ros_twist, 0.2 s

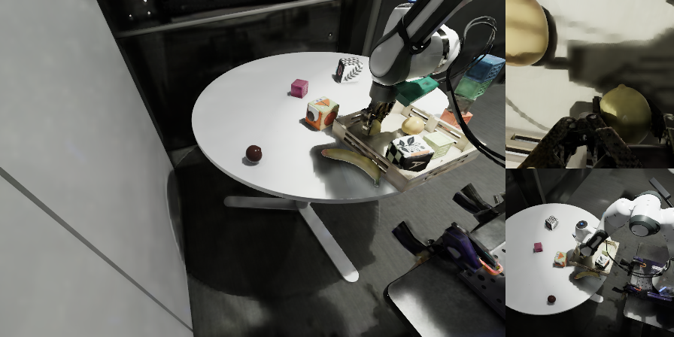R 575 -58 26, 0 0 -100, -16 99 0, 49. Camera 139 529 521, 66 -25 -71, -43 -90 -7

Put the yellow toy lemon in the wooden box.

twist: {linear: {x: 0.001, y: 0.000, z: 0.007}, angular: {x: 0.02, y: 0.04, z: 0.00}}
gripper: {position: 0.086}
